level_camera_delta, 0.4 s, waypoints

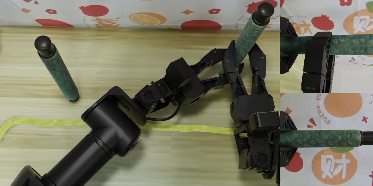R 227 841 356, -9 -2 100, 100 1 9, 33. L 227 920 351, 84 20 50, 51 1 -86, 33. Camera 1021, 0 96 28, 100 0 0

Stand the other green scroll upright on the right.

R500500500501500500514 L499500500501500500513
